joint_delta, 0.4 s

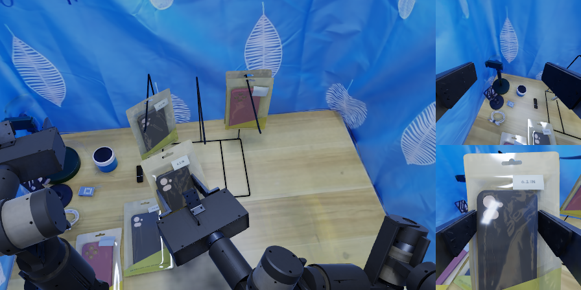R joints -40 102 17 -102 -12 78 60, 419 86 228, 82 49 -29, 49 -87 -7, 74. L joints 27 111 92 111 -139 106 3, 475 376 364, 86 31 -42, 34 -94 1, 86. Camera 78 4 867, 58 -1 -81, -1 -100 0

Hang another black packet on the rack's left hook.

R420478494587292272566489 L500500500500500500500501
